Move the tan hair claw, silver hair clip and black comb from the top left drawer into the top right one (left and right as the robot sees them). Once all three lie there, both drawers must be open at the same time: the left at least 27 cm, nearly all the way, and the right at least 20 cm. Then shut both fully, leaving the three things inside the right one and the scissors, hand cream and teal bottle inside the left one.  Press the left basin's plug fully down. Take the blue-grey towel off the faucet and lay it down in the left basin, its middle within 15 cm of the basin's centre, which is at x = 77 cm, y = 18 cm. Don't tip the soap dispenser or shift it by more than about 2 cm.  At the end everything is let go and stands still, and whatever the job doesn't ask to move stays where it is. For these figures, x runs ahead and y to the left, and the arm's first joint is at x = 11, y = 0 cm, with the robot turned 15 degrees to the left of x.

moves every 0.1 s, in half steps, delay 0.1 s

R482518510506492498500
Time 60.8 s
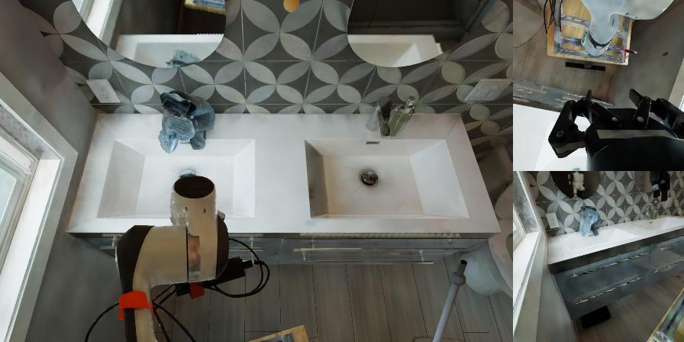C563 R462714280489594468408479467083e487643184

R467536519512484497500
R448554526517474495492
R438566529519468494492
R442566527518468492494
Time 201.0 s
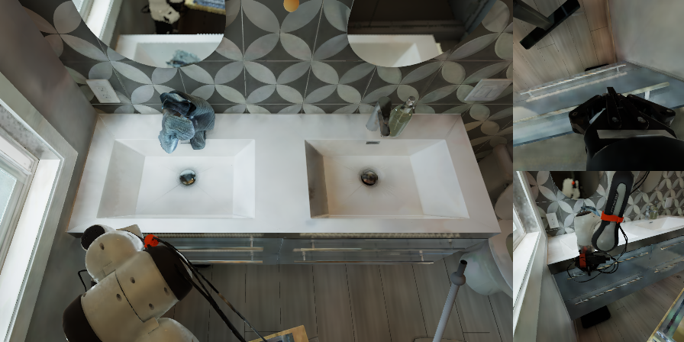C563 R388806321499599510403497526000e446655265

R499516513
R499508513
R499502513
R499498513
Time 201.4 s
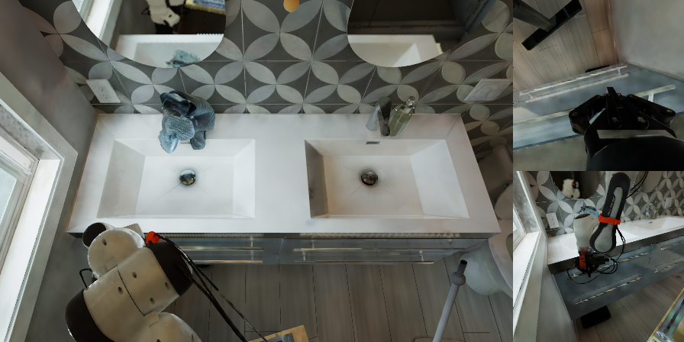C563 R388808321500600508403498526000e445656267

R501496513
R501496513
R501496513
R507484491504500500500
R513474469508500499500
R523432457514498498500
R531392445521498498500
R538354447524498496500
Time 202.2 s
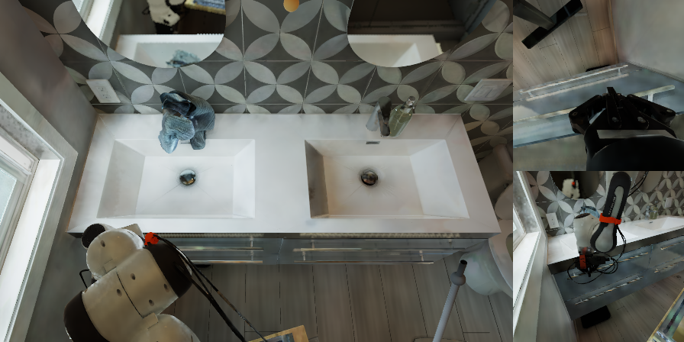C563 R388805320501599511403498524000e447653262

R542330451524498496500
R542368456520500496500
R547370463519500494500
R550374465519500494500
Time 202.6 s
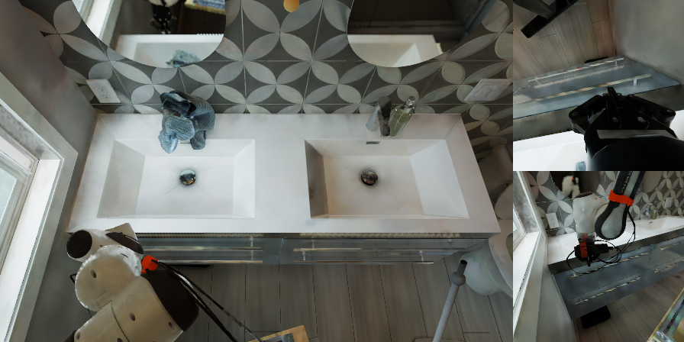C563 R391782320501597523402496522000e454642246

R562376493518500497500
R573376519519500498500
R578408536513500501500
R579440547508502503500
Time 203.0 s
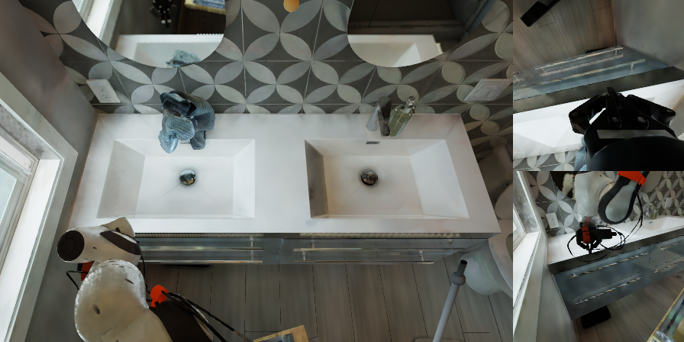C563 R397766326502595531402495521000e460638237

R572468547504504505500
R550490524
R539494529502500506500
R534494538503500507500
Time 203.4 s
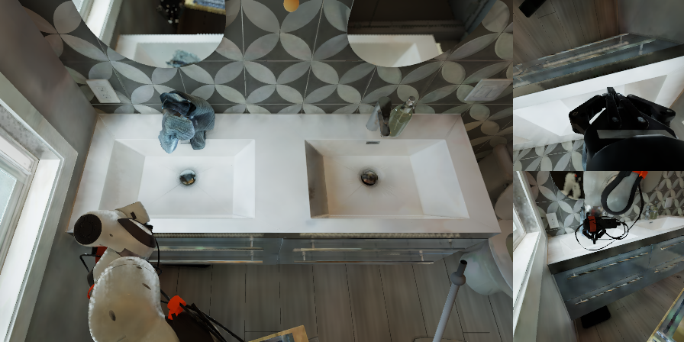C563 R407762335502594533403494524000e464637235

R537492556504500509500
R527496543503500507500
R528504549503500507500
R525508554503500507500
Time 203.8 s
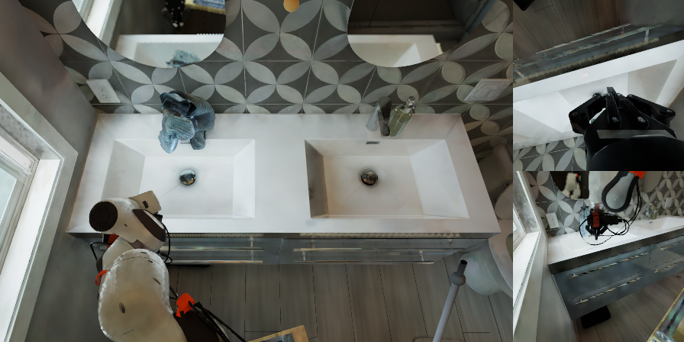C563 R414760344500594535403491524000e465637238

R529510564504502509500
R521510550503502507500
R521518554503502507500
R520524557503500507500
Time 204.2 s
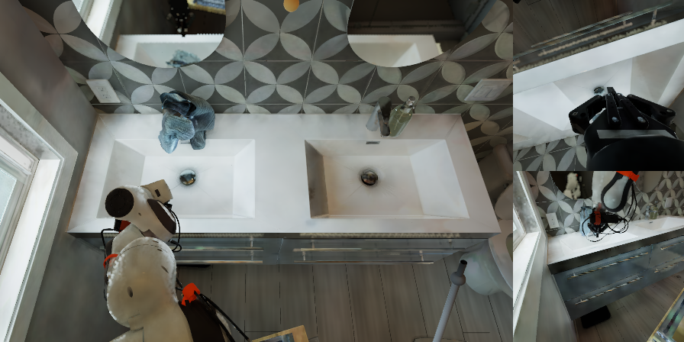C563 R419760353498593536404488526000e464638243

R525526568504500509500
R518524553503500507500
R517532556505502507500
R514538559505502507500
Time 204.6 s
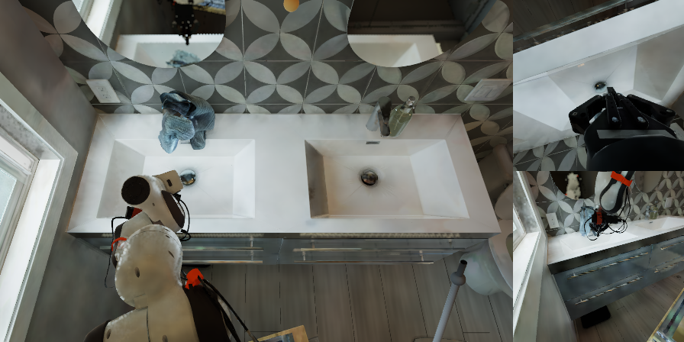C563 R424763363496593537405485527000e464641250

R516544567506502508500
R509536553503500507500
R508544553503500507500
R502550556505502507500
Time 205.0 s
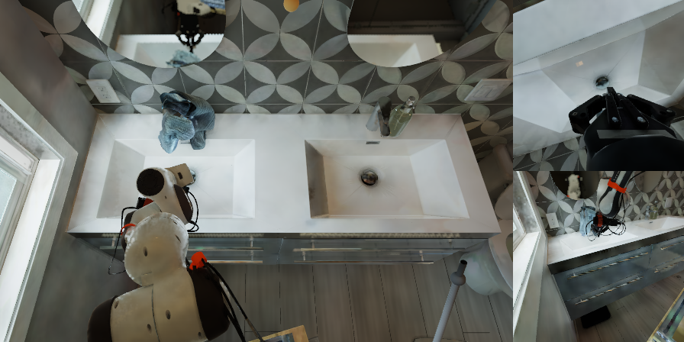C563 R429768372494592538406482528000e463645258

R501554558506502508500
R498548546505500507500
R497546543503500507500
R493538535503500507500
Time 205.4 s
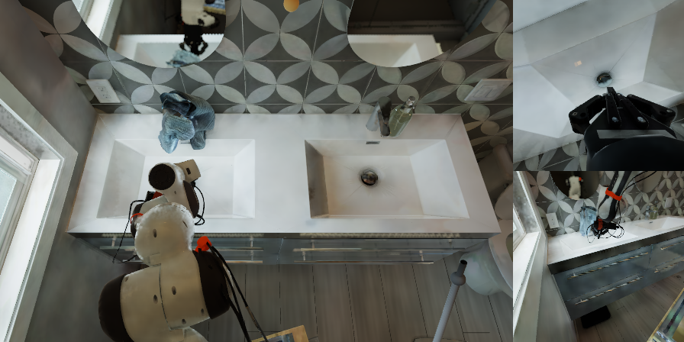C563 R431775381493592540406480529000e463650266

R490532533505500507500
R489528526504500505500e491526530
R487524521
R487520514
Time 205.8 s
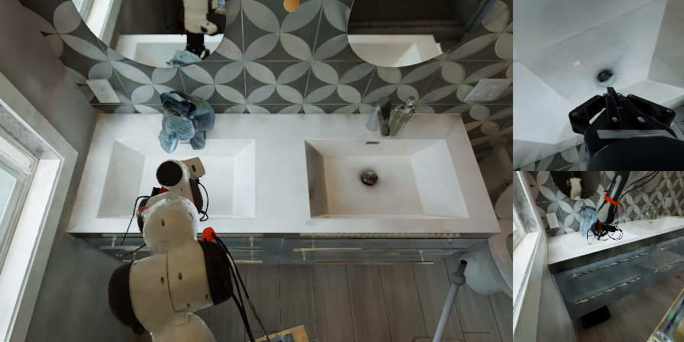C563 R433779386491591540407478529000e463654271

R488516512
R489516509503500503500
R491514508
R493516509
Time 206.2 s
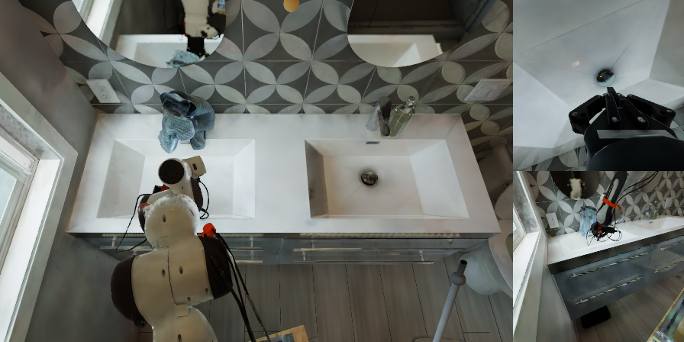C563 R433781388491591540407478530000e463657274

R492512506
R487508501
R486504497
R484500494
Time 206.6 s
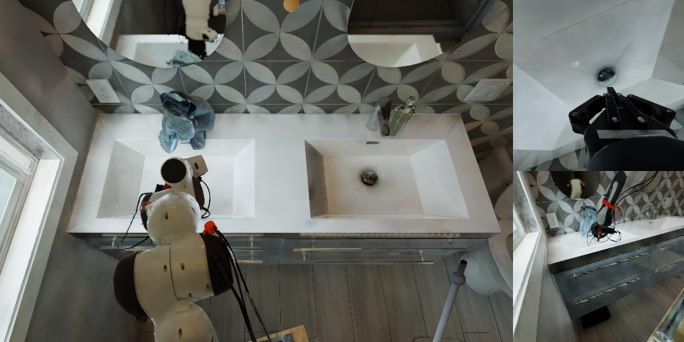C563 R433783390491591541407478530000e463658275

R486500493
R485500491
R487500490
R491502489
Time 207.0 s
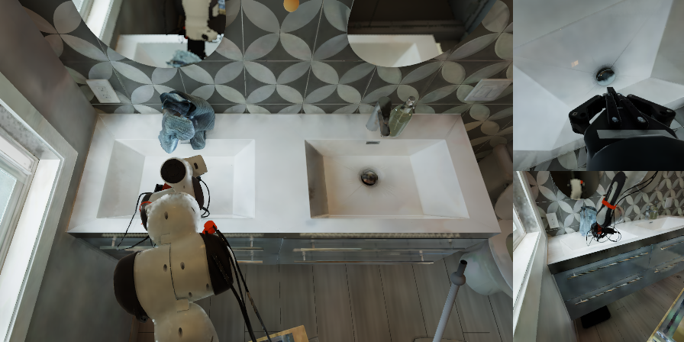C563 R432783390490590541407477529000e463658276

R495502489
R499500492
R500498496
R503496497
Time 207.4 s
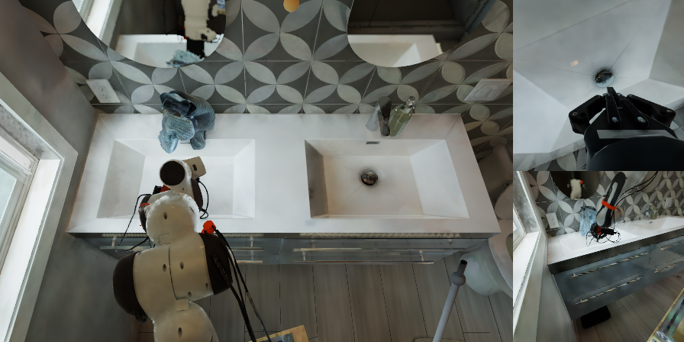C563 R431783389490590542407476529000e463658276

R504496498
R504496498
R504496498
R504496498
R504496498
R504496498
R501496497
R501498497
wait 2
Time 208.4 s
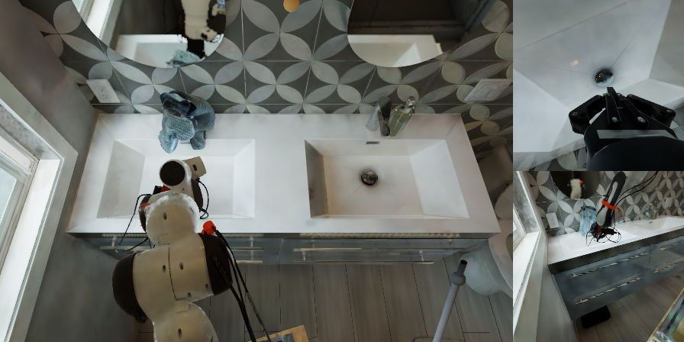C563 R431783389490590542407476529000e463658275

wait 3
R497520514
R493538529
R490562548
R484582565
R485578567
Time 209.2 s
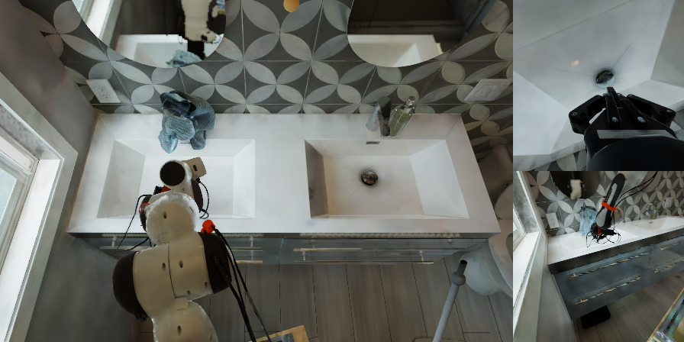C563 R431787390490591541407477529000e462661278

R487572560
R488562553
R490552543
R490546537
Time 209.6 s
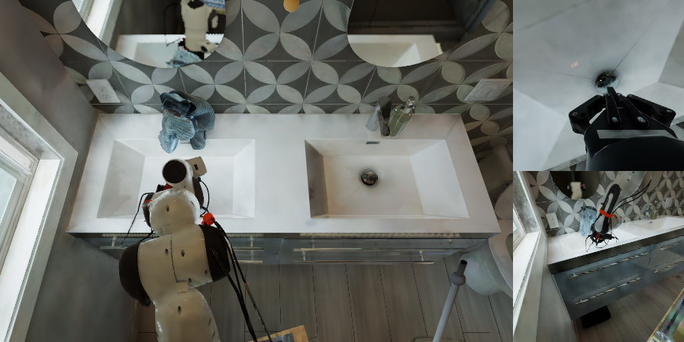C563 R430795395490591540407477530000e461668283

R492542532
R493542529
R494542527
R496544526
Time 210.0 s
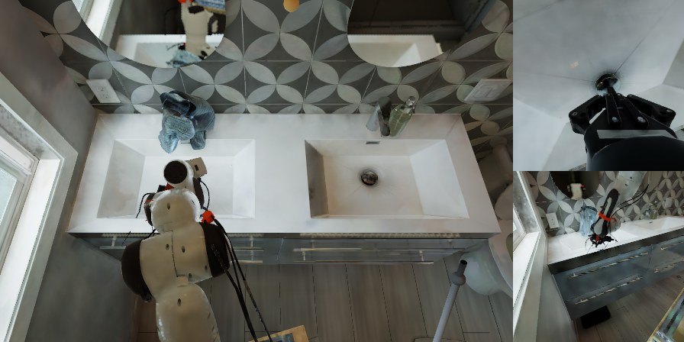C563 R430799396490591540407477529000e460671286

R495548524
R495550524
R496556521
R495556519
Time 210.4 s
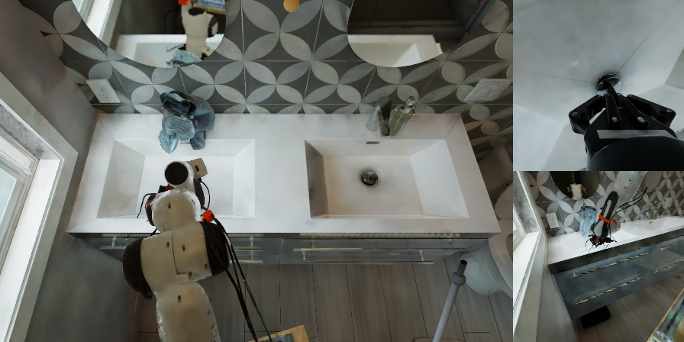C563 R430801397490591541407477529000e460673287

R495558519
R496560517
R496562517
R496564515
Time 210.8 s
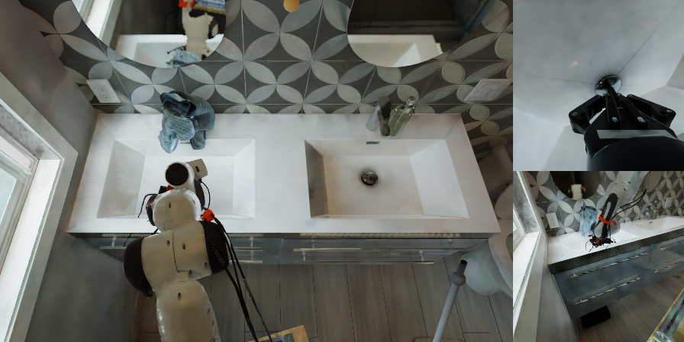C563 R430803398490590541407477529000e459674287

R496564515
R497562512
R498562510
R498562510
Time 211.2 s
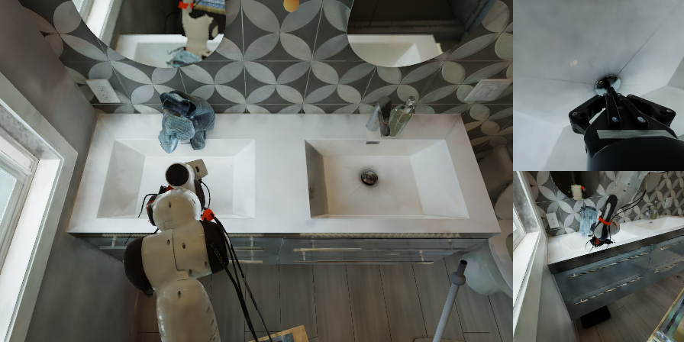C563 R430803398490590542407476529000e459675288

R498562510
R498562510
R497562508
R499562507
R498562505
R498562505
R500538496502498499500
R503516486504496498500
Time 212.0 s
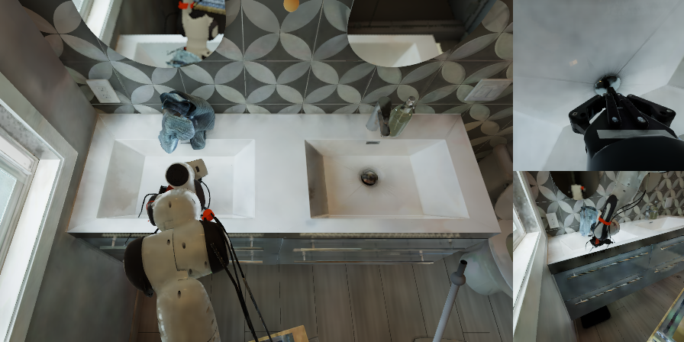C563 R430803399490590543407476529000e459675288

R507474466509492496500
R512434447513488495500
R515390439517486493500
R516360435517486493500
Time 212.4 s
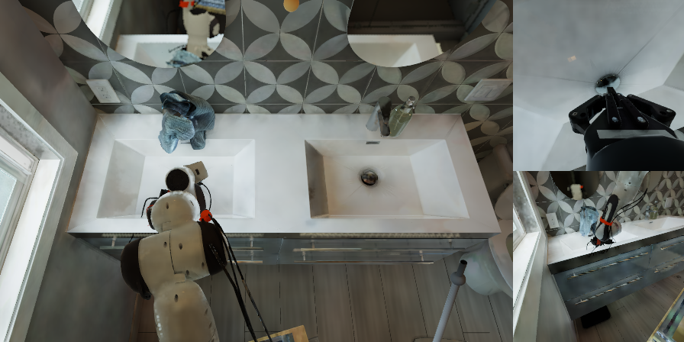C563 R431795395490586549406476522000e459668282

R517344443517484493518
R516340450516484491518
R514342461518484490529
R513346470518484490520
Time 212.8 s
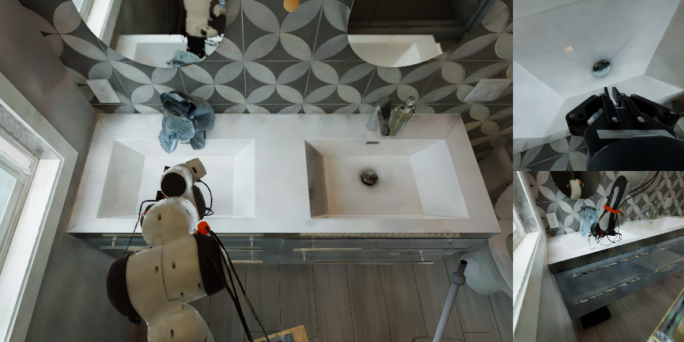C563 R432773391489582556404477515021e461656272

R509350475518484490526
R508352479516484491517
R510354483515484489530
R511354485515484489523
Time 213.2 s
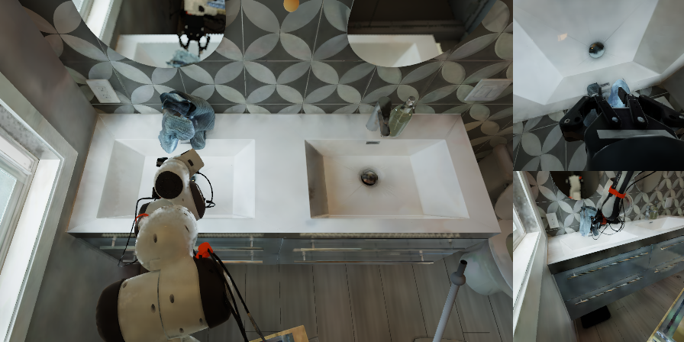C563 R433750390488576564402479506049e464646259

R510354498517482488530
R509356511517482488521
R508368538511486491516
R503376562508490492507
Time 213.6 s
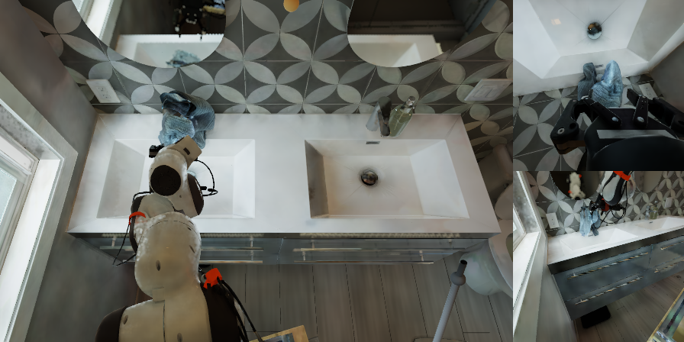C563 R435725392486570570402483497081e469640249

R495390596502494495500
R491402621
R491440602
R492474577
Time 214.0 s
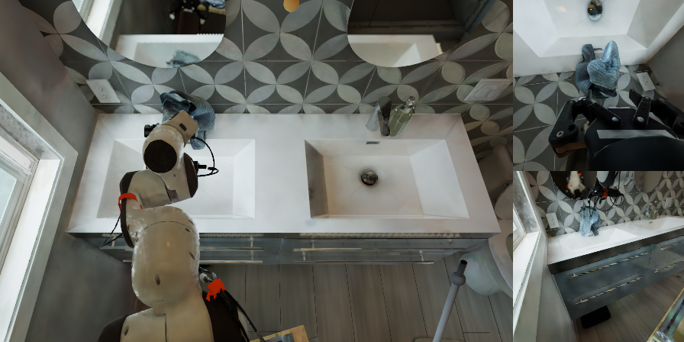C563 R435709402486569571401485495083e469640249

R492504553
R494514537
R495510530
R496504526
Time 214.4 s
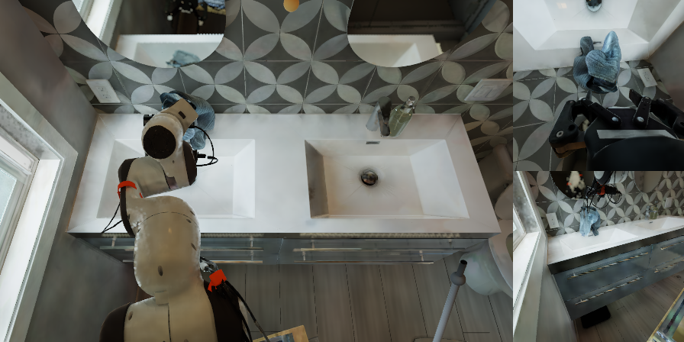C563 R434710405486570570401485495083e470642252

R499502522
R498502516
R499502509
hold
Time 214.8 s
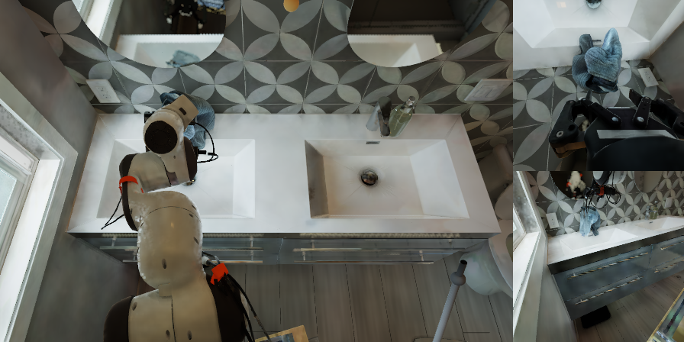C563 R434711408485570570401485494083e470642254

hold
R500498496
R500498496
R500498496
R502498495
R502498495
R502498495
R502498495
R500498496
R502498495
R500500496
R500500496
R500500496
R500502496
R500502496
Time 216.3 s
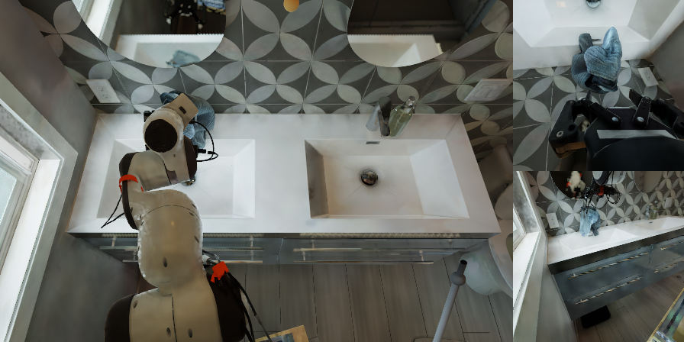C563 R434710408485570570401485494083e470643255

R500502496
hold
hold
hold
hold
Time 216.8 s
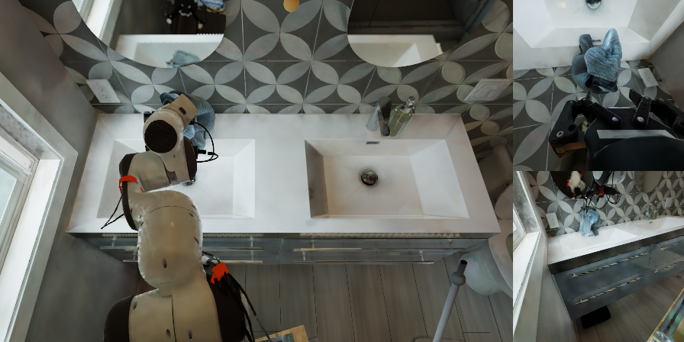C563 R434711408485570570401485494083e470643255

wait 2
R496520521
R491540541
R487560562
R483572583
R482564586
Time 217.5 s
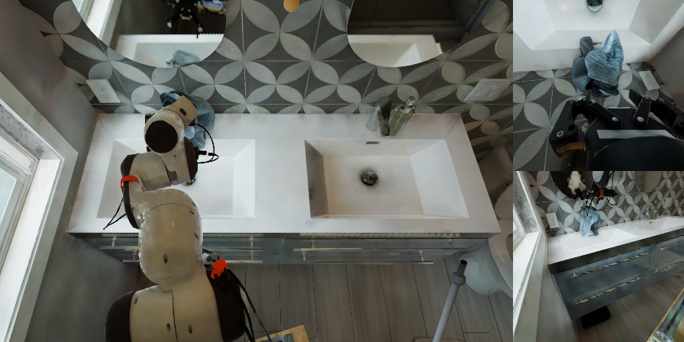C563 R433717410486572568401486494083e469645258

R482560590505502502500
R481554588506502504500
R483542581506502504500
R483534572506502504500
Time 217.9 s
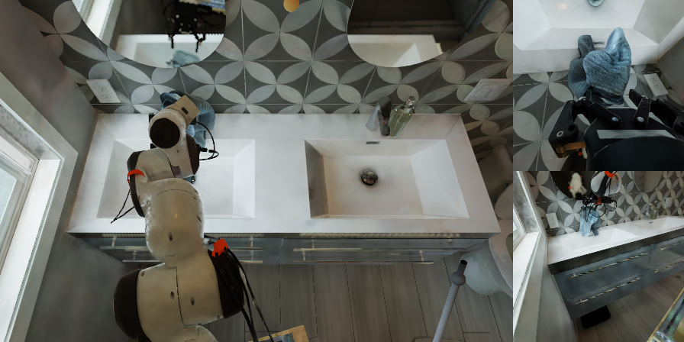C563 R432725418485572568401486494083e468650267

R487524560507502501500
R489518550507502501500
R490512543505502502500
R490510539505502502500
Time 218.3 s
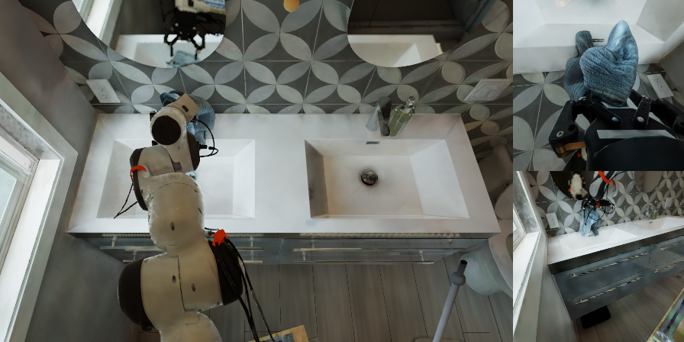C563 R431728422485571568401486493083e468654271

R493506534505502502500
R494506531505502502500
R494506527505502502460
R496506526505502502460
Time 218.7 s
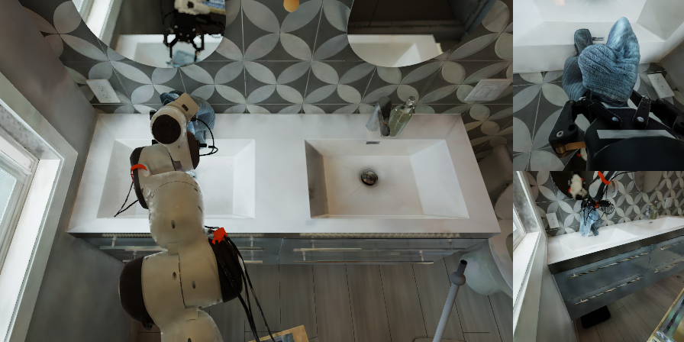C563 R431728423485571569401486493079e467655273

R496506526505502502460
R496506526505502502460
R495506524503502503460
R496504517503502501460
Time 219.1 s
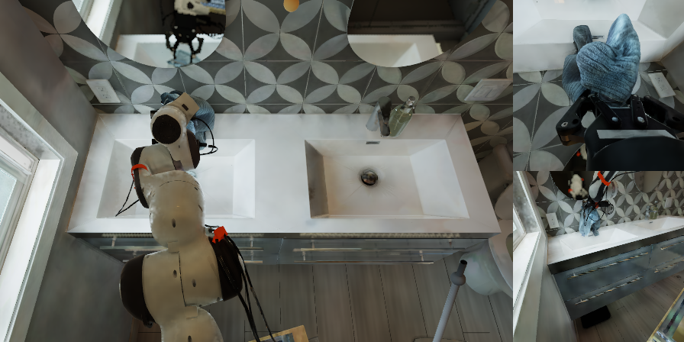C563 R430729425485570570401485494053e467656274

R498500510501502502460
R498498505501500502460
R500496500
R501496497
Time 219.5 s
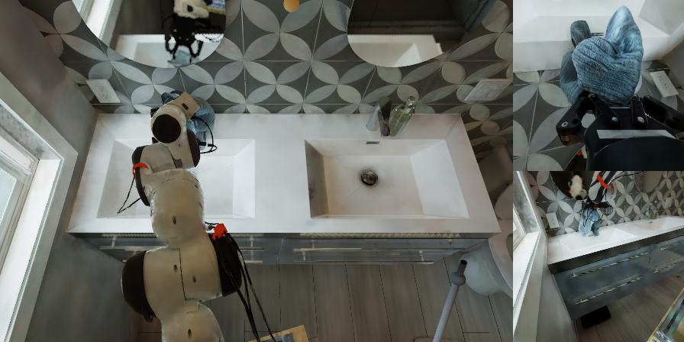C563 R430729427485569570401485494053e467657275

R500498496
R500500496
R501474493
R501446493
R502414490
